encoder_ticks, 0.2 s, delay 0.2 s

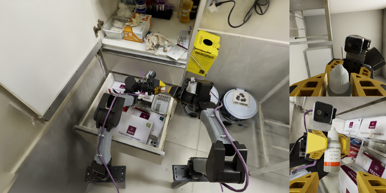R joints -3 75 51 -9 -49 41, 356 -123 -86, 59 73 -36, 9 -50 -86, 40. L joints -20 127 75 73 74 -106, 405 -85 -96, -8 -99 10, -6 10 99, 24. Camera -128 9 590, 56 1 -83, -1 -100 -2
2014,2896,2624,1943,1487,2517,40,1824,3487,2898,2876,2888,838,24

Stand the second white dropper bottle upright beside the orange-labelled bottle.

2236,2726,2598,1729,1759,2425,16,1827,3396,2873,2575,2851,1211,0
